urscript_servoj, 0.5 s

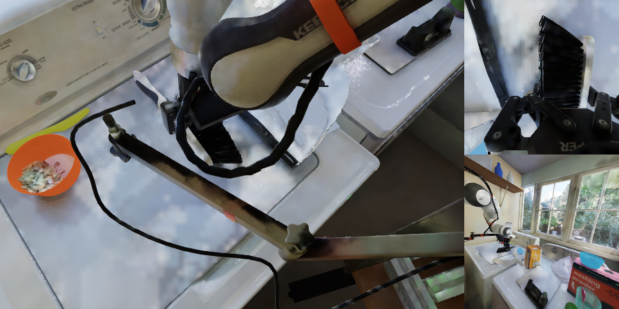R joints 39 32 15 -107 -3 141 38, 535 -376 33, 11 6 -99, 96 25 13, 72. Camera 566 -62 533, -13 -44 -89, -96 28 0
servoj([0.6785, 0.5513, 0.2634, -1.8666, -0.0491, 2.4603, 0.6717])
rq_move(39)

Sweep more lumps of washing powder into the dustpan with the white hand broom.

servoj([0.6834, 0.5742, 0.2580, -1.8609, -0.0565, 2.4771, 0.6758])
rq_move(159)
